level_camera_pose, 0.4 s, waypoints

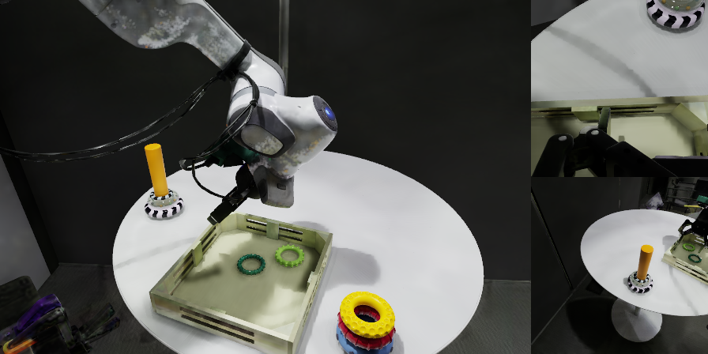R -100 444 649, -59 76 28, 42 -1 91, 88. Camera 548, 0 48 88, 100 0 0
R475611412441576528542499591088

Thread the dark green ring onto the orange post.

R491618397441577525539500592088
